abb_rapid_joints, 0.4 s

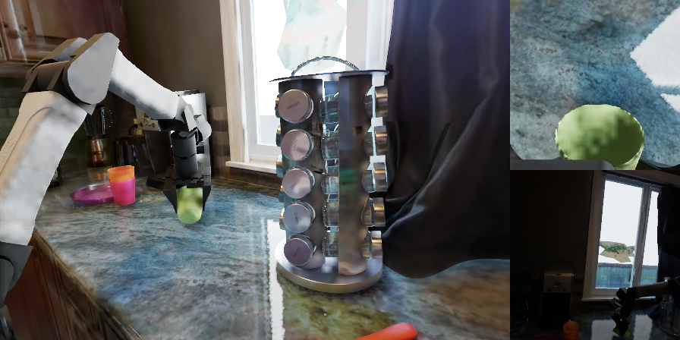R joints 22 127 100 -47 -11 -28, 418 181 40, 19 28 -94, 78 -62 -3, 65. Camera 37 -434 301, 70 67 -23, 68 -73 -5
MoveAbsJ [21.8,126.6,99.7,-46.8,-11.1,-27.6], vmax, fine, tool0;
g_MoveTo 65.2;

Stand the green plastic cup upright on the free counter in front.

MoveAbsJ [14.7,111.7,71.1,-6.6,-26.4,-21.6], vmax, fine, tool0;
g_MoveTo 55.2;
